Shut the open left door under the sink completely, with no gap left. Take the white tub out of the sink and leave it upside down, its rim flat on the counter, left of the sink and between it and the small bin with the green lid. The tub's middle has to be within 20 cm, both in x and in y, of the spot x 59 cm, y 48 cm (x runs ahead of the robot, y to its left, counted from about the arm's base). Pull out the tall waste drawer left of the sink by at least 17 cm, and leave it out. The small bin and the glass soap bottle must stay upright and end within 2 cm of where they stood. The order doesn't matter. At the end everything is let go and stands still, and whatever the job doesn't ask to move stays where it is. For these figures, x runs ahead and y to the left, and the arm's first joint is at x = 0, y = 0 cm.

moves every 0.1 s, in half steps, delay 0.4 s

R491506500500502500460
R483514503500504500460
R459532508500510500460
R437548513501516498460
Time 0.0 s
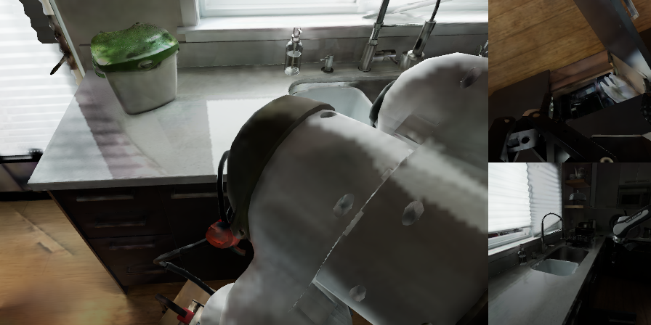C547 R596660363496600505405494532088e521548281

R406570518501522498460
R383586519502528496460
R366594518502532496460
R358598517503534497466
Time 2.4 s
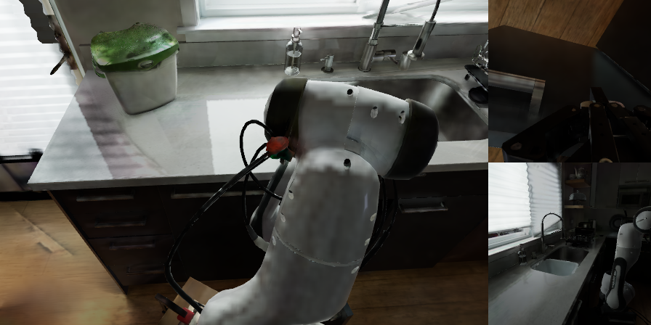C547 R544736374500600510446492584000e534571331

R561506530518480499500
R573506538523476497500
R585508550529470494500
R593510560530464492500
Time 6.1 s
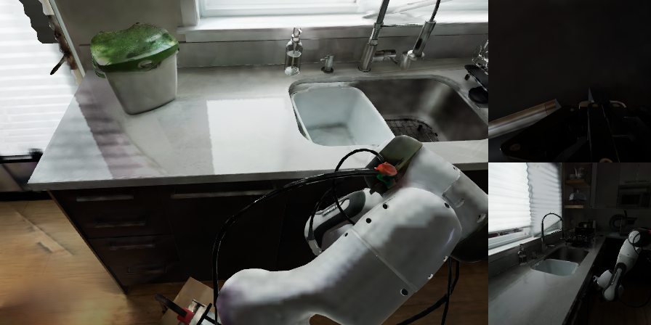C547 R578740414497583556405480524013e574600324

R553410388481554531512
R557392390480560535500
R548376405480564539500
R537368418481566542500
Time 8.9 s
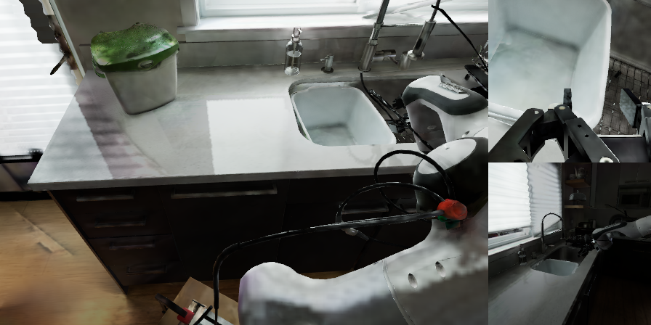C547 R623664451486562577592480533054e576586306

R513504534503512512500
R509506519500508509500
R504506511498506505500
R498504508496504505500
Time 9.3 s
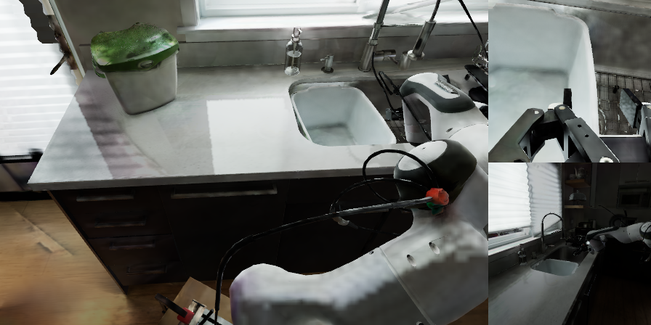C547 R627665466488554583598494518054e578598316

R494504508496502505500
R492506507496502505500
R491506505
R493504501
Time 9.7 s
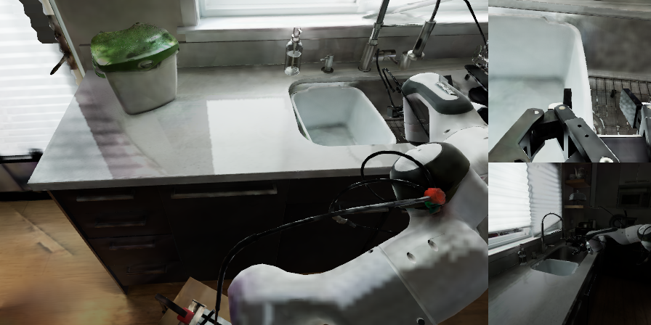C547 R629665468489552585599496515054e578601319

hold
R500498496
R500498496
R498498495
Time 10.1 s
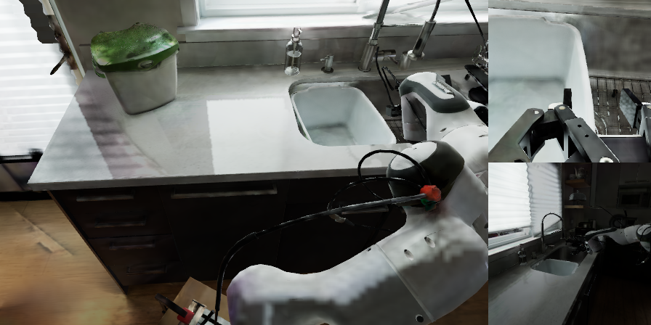C547 R628666469489552584599498514054e577601320

R495498496
R495498496
R497498497
R497500497
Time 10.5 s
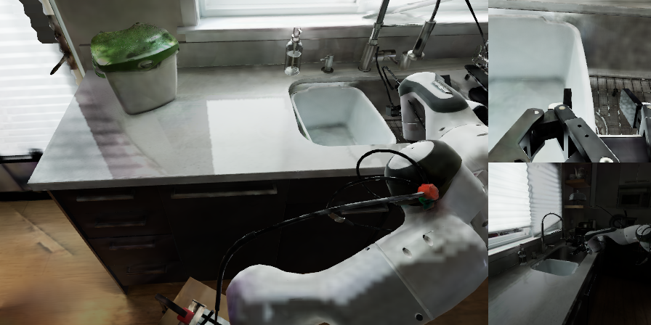C547 R629666470489553584599499514054e577601321

R497500497
R497502497
R497502497
R497502497
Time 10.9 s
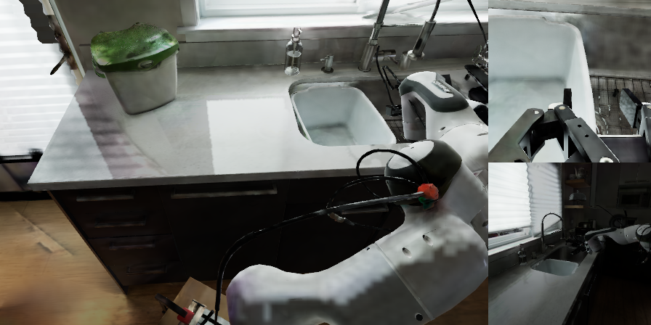C547 R628666469489553584599499514054e577601320

R497502497
hold
hold
hold
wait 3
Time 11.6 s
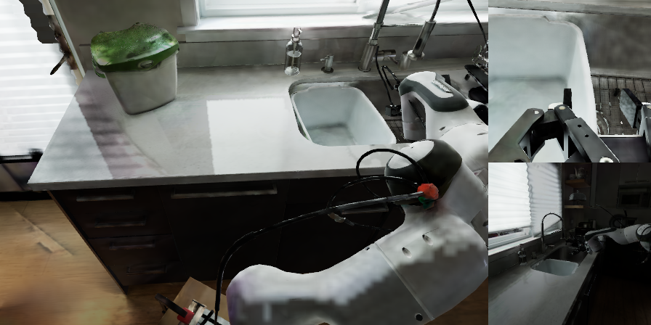C547 R628666469488553584599499515054e577601320

hold
R503512503496500498500
R502522505492500498500
R505556509482500496500
R506582516472498494500
R511602525465498490500
R511610534461496489500
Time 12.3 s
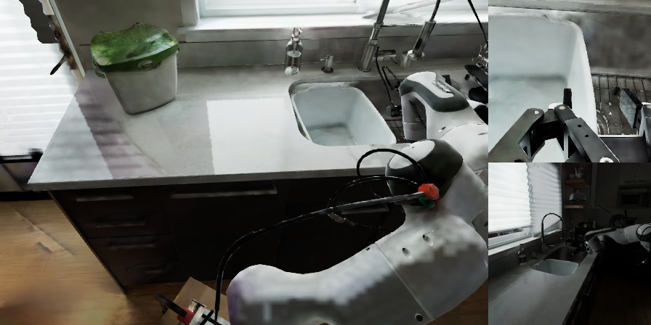C547 R628667469488554584599499514054e576601321

R511604543467496489500
R511600547476498491500
R511592549485498493500
R511586547492498494500
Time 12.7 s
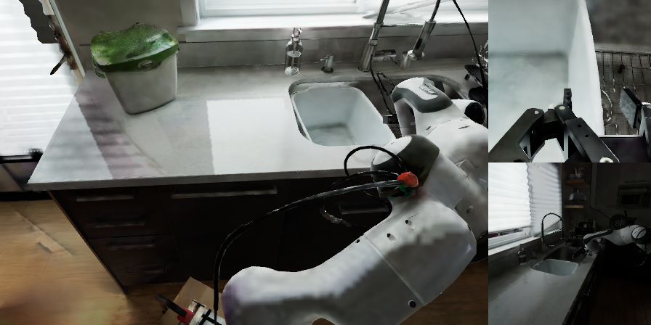C547 R628680468489567573599500515054e573604327

R512570541
R512558536
R510542527
R509530519
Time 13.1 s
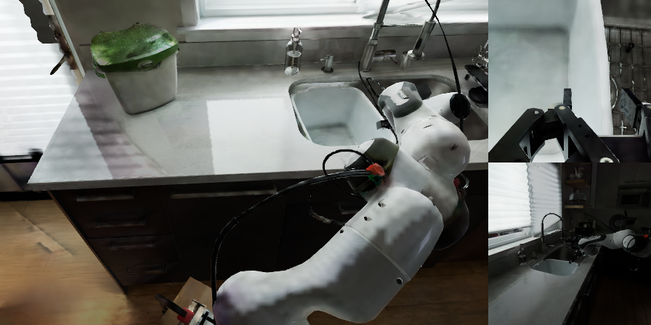C547 R628691472489575565599500516054e568614336

R508524512
R505522509
R504522506
R502524505
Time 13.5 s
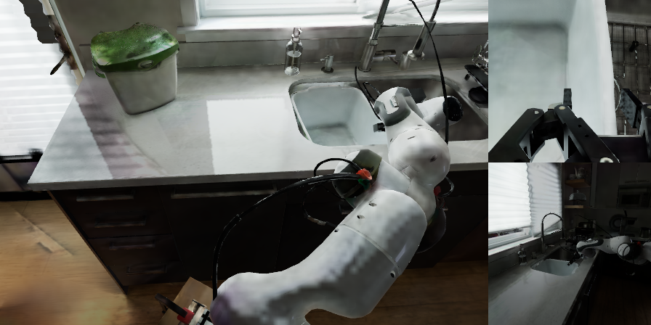C547 R628695475490575565599499517054e566623339

R504518506
R507506508
R511492505
R512486503
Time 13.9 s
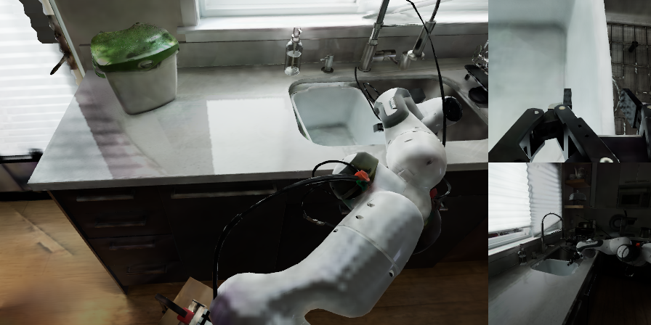C547 R628697476489576565598499517054e566626340

R509486500
R503490499
hold
R496502498
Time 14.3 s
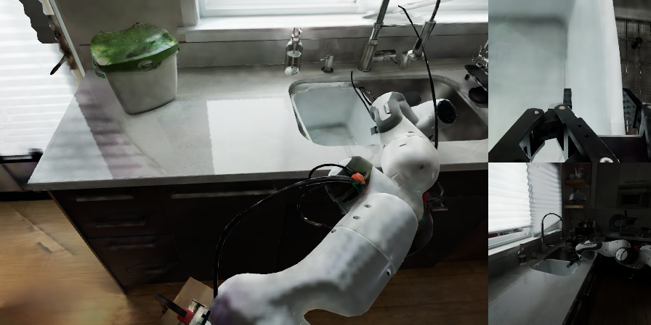C547 R629699477491576565599497517054e565629341

R496502498
R496502498
hold
hold
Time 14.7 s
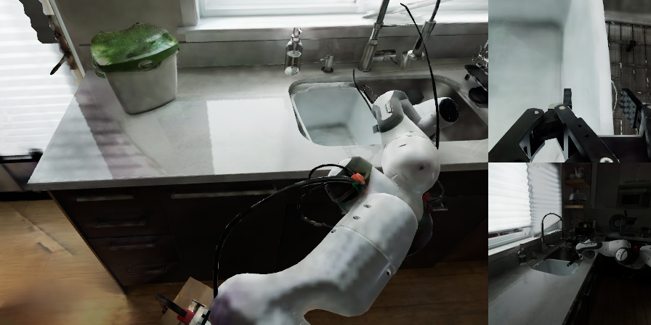C547 R630698477491575565599497517054e565629341

hold
R498502499499500502460
R498500499499500502460
R500500500500500500460
R501498498500500500460
R501498498500500500470
R501498498500500500481
R502498501501500498484
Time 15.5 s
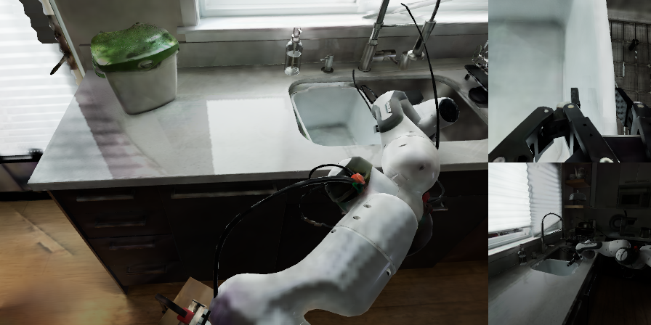C547 R629698477491576565599498517035e565629341

R502498501501500498484
R502498501501500498484
hold
hold
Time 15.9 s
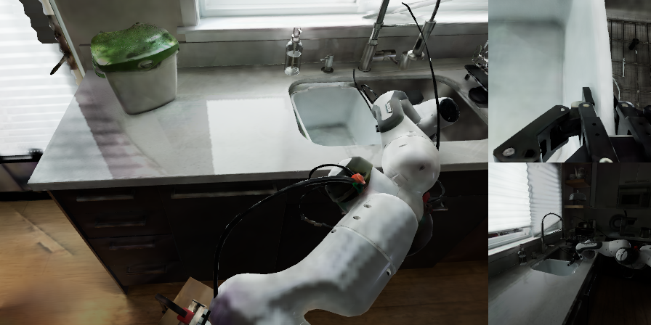C547 R629698477490576565599498516017e565629341

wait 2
R503488499502502501490
R505478498504506502490
R509458495506510505490
R512440492509514509490
R512424492512516512490
R510414492513518515486
R508410493511518514487
R499408493510516516488
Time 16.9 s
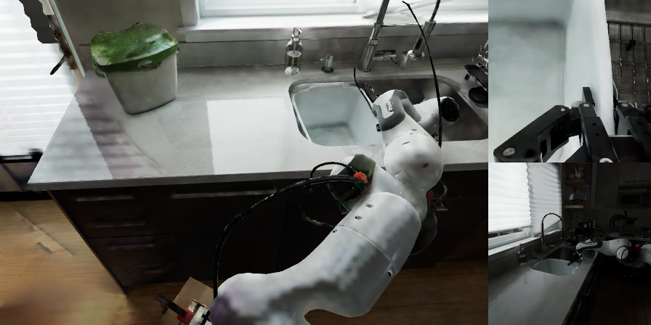C547 R630696476492575565599498515016e566626340

R492398498510516518488
R488388501508514517487
R488382503506510516490
R488380503507508514490
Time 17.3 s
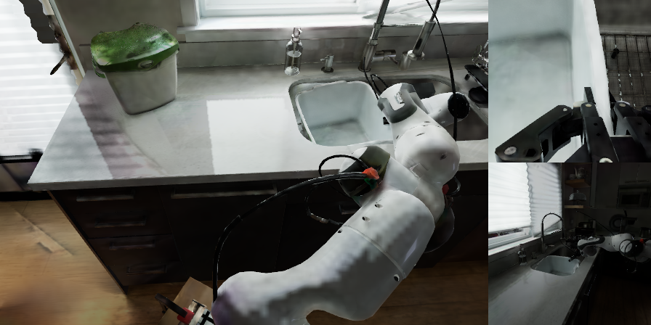C547 R633685475496572570600499507013e568616337

R486382502505506513490
R482386501503504512490
R473380501501504512490
R466372502502502510490
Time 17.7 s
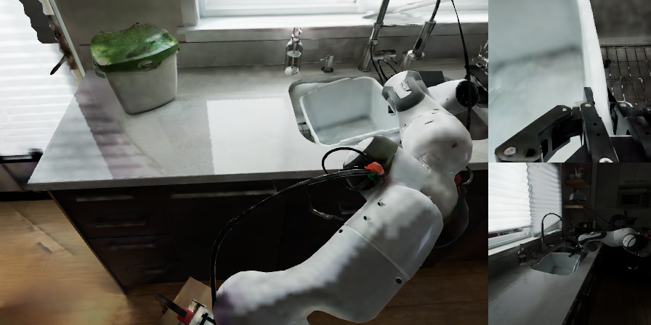C547 R634674475497570571600501504014e568609335

R454364503502502505490
R446358502501502503490e456412486
R437354498500502500490e447402482
R431350493501504498490
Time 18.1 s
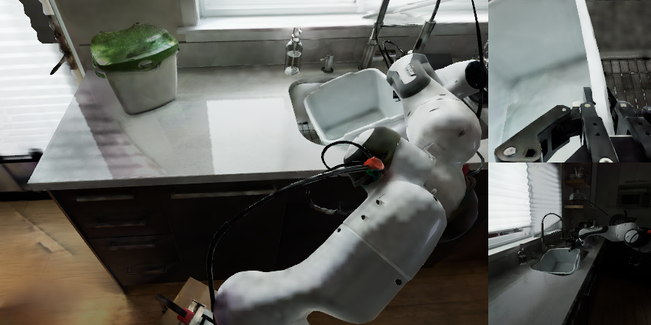C547 R633659476498569572600500503015e566601333

R422338484501504498490
R419330476502504496490
R421336470502504496490
R425346466500504496490
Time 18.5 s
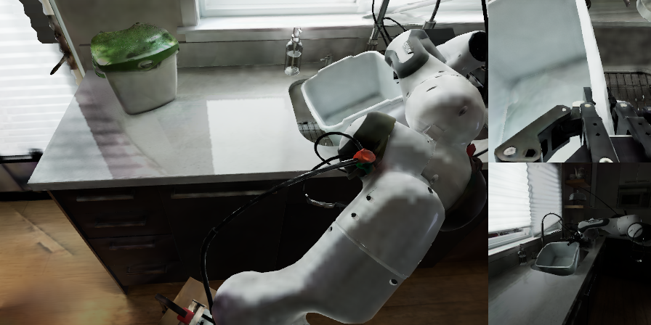C547 R627641476500569573600496504015e561591331

R437372469499504497490
R447394471499504497490
R463424479
R474444486
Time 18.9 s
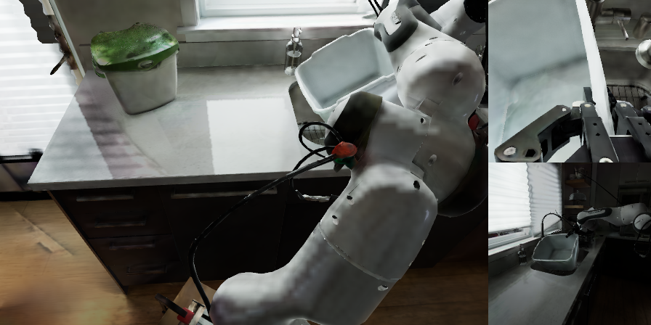C547 R616619475504568573599490505015e553578326

R484462493
R490470498500504504490
R493474501500504504490
R494474504502504505490
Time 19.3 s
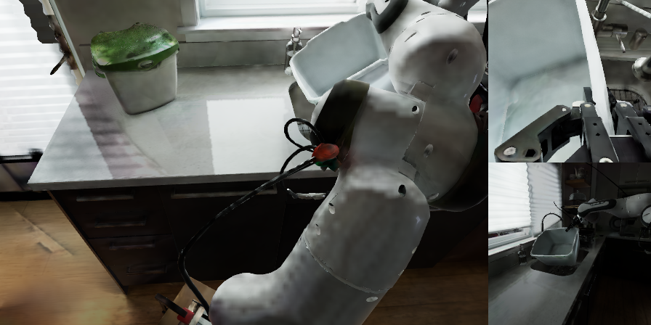C547 R609606471506568573599486505015e547569321

R493470506502504505490
R493468506502504505490
R493470506502504505490
R495476506
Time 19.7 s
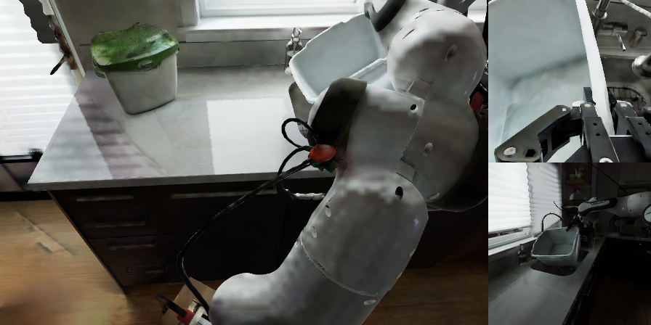C547 R609605470507569572599485505015e546568320

R499486506
R502496505
R504502506
R504506506
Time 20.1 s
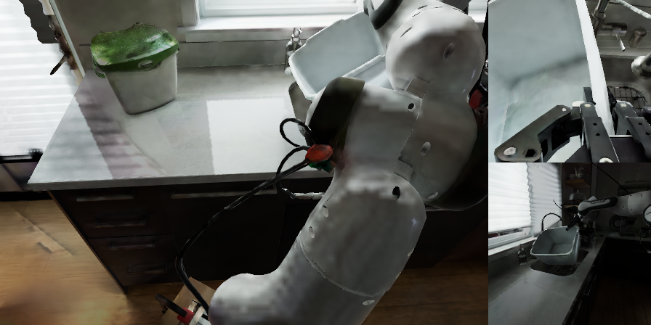C547 R607602470507568573599487503015e545567320

R503504508
R501504507
R501502507
R500500504
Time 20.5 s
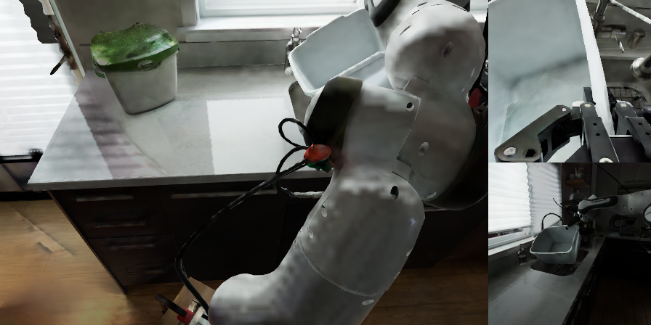C547 R607601470507568573599487502015e545567320

R500498504
hold
hold
hold
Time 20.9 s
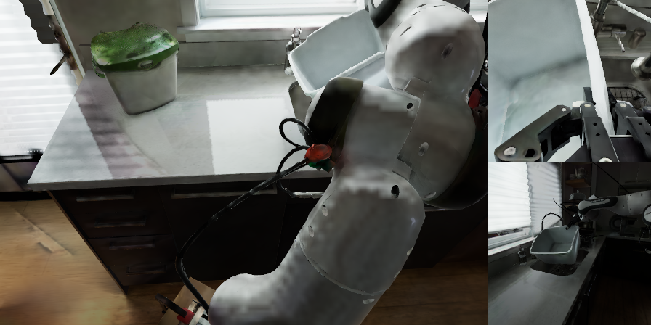C547 R608602470507568573599488502015e545568321

hold
hold
R493498497501494498490
R488496492502490495490
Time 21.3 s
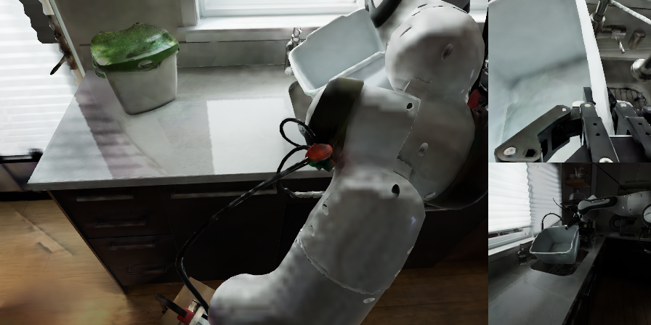C547 R608601471507568573599487503015e545568321

R473486483505476489490
R457478474507466485490
R439468456507452479490
R423464438508442473490
R406460426508434468490
R399462418510430465490
R394468419513430462490
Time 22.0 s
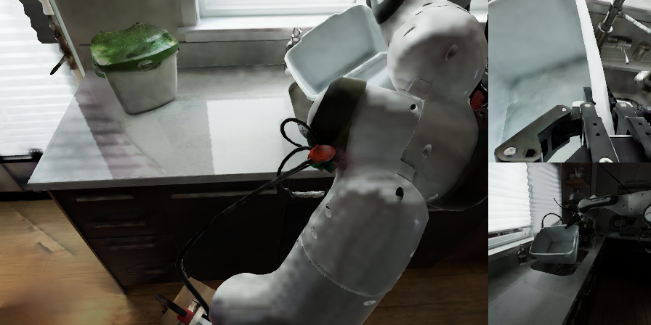C547 R605599471502566576598482513015e545567319

R393474420517430462490
R393482422524434462490
R394488425530436463490
R396496428536440466490
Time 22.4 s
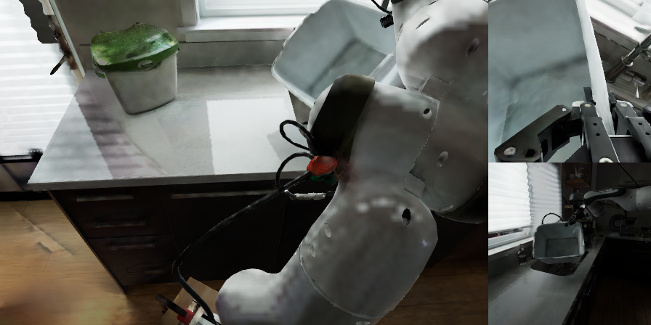C547 R592590464483560578582464545015e543561311

R397502431540442466490
R400506435544446467490
R403508438549448470490
R404510441552452473490
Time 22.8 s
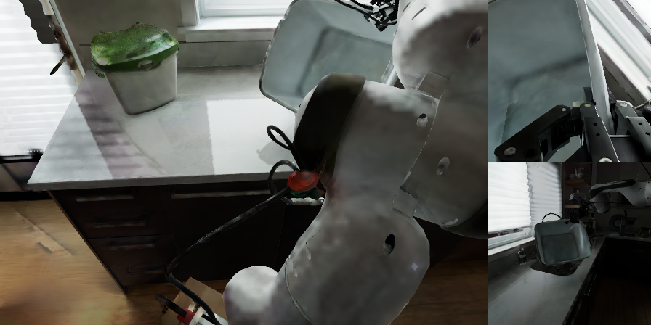C547 R578584458467552578559446561015e538556304

R406512441557454476490
R408516441561458477490
R410518437565462479490
R416520433567468482490
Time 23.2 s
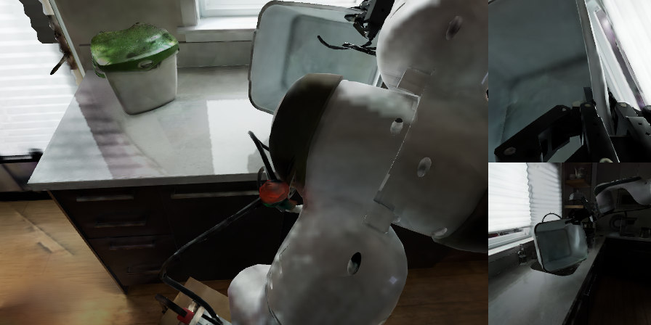C547 R563582452449538577531425558015e531553300

R419520428570472486490
R426524422575478490490
R431522420578484494490
R437528416580490499490
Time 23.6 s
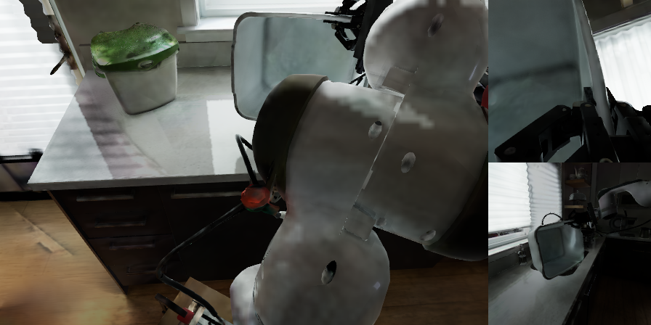C547 R546581445432517571510406531014e527551298

R441532413580494504490
R443544408583498507490
R444552406584500510490
R444572402585502512490
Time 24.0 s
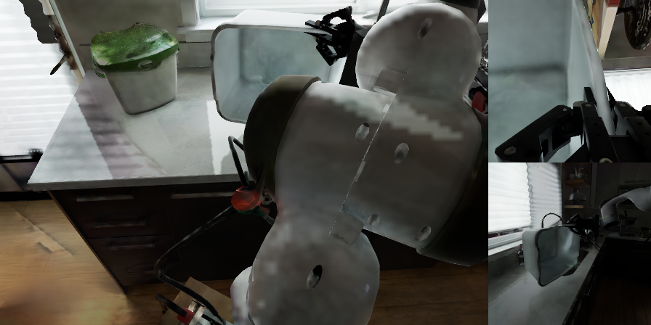C547 R535583437423496564505400500014e526551297

R445588400583504516490
R448606402579506519490
R449618400574506516490
R457620401563504516490e622578565
